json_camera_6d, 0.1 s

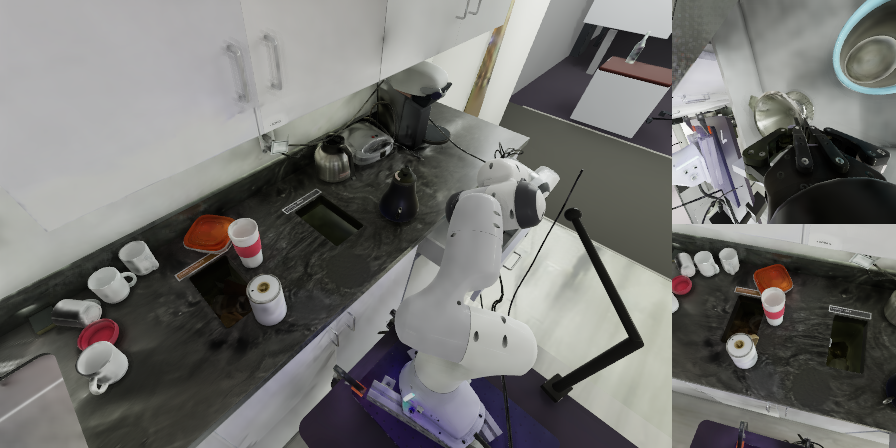R 571 78 1237, -49 75 45, 74 8 67, 9. Camera 862, 0 -68 -73
{"arm": {"position": [0.571, 0.078, 1.237], "rotation": [-0.471, -0.656, 0.589, 0.736, 0.076, 0.673], "gripper": 0.009}}

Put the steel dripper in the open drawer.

{"arm": {"position": [0.573, 0.076, 1.233], "rotation": [-0.473, -0.655, 0.589, 0.735, 0.075, 0.673], "gripper": 0.035}}
